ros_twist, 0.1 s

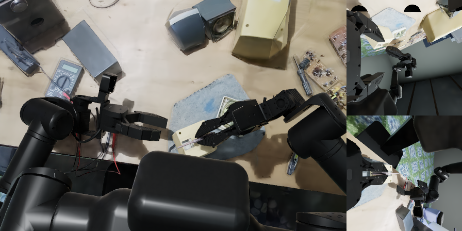R 217 -45 105, -38 65 -65, 86 51 0, 11. L 217 42 148, -9 -99 4, -41 8 91, 107. Camera 97 16 1103, 17 2 -99, 14 -99 0

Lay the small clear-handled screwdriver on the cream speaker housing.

right_twist: {linear: {x: 0.003, y: 0.001, z: -0.028}, angular: {x: 0.00, y: 0.00, z: 0.00}}
right_gripper: {position: 0.000}
left_twist: {linear: {x: 0.000, y: 0.000, z: 0.000}, angular: {x: 0.00, y: 0.00, z: 0.00}}
left_gripper: {position: 0.108}
